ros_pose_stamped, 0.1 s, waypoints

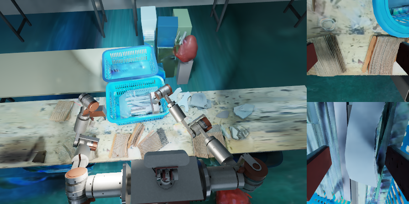R 595 31 166, 24 13 -96, -96 -12 -25, 58. L 473 428 261, 2 0 -100, 0 -100 0, 84. Camera -82 42 1402, 51 -1 -86, -6 -100 -2
right_pose: {position: {x: 0.5953, y: 0.0309, z: 0.1664}, orientation: {x: -0.746, y: 0.652, z: -0.047, w: 0.128}}
right_gripper: {position: 0.0578}
left_pose: {position: {x: 0.4729, y: 0.4280, z: 0.2615}, orientation: {x: 1.000, y: 0.002, z: 0.009, w: 0.002}}
left_gripper: {position: 0.0840}

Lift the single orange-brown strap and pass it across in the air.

right_pose: {position: {x: 0.5952, y: 0.0332, z: 0.1765}, orientation: {x: -0.744, y: 0.653, z: -0.043, w: 0.132}}
right_gripper: {position: 0.0564}
left_pose: {position: {x: 0.4725, y: 0.4282, z: 0.2610}, orientation: {x: 1.000, y: 0.003, z: 0.009, w: 0.001}}
